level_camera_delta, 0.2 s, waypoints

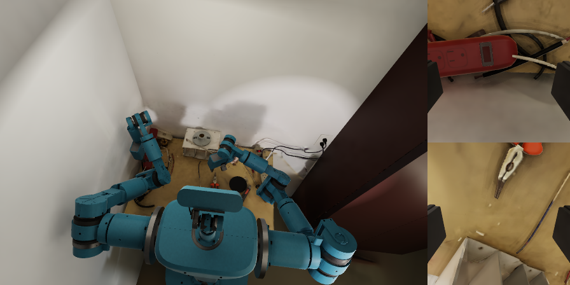R 52 1142 615, -15 99 5, -88 -11 -46, 72. L -362 1099 668, 0 100 5, -14 5 -99, 72. Camera 1260, 2 82 57, 100 -3 0

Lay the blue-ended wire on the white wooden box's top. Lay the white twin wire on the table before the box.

R516449561517448513501 L500500500
